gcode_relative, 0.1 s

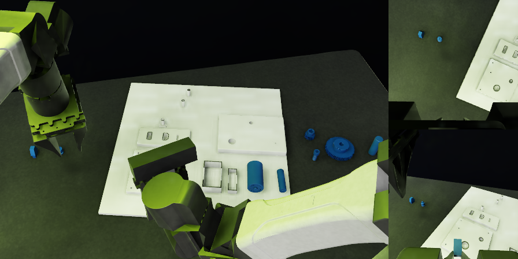R 280 9 119, 94 23 -25, 24 -97 1, 9. L 333 143 179, 28 2 -96, 15 -99 2, 31. Camera -131 12 717, 65 -12 -75, -19 -98 0

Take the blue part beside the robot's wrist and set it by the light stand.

T1 G91 G1 X2.0 Y12.0 Z1.2 A-0.2 B0.0 C0.2 S0.0
T2 G91 G1 X-3.8 Y-9.2 Z0.6 A-0.1 B0.3 C0.3 S31.2
